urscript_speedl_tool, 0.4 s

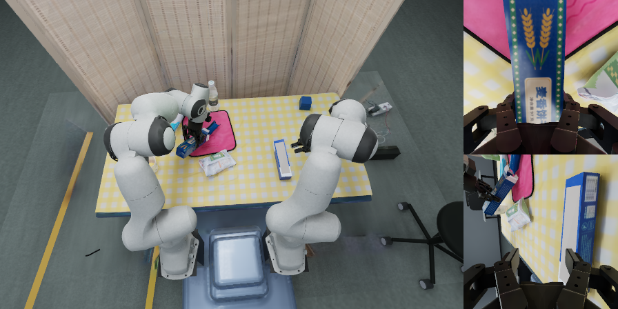R 320 1083 627, -87 48 -8, 48 88 4, 58. L -217 1115 675, -23 88 -41, 87 0 -49, 47. Camera 1211, 0 88 48, 100 1 0

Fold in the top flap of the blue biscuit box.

speedl(in_tool([0.000, 0.000, 0.000, 0.00, 0.00, 0.00]), a=5) # right
rq_move(80) # right
speedl(in_tool([-0.026, 0.000, 0.017, -0.01, 0.03, 0.00]), a=5) # left
rq_move(233) # left
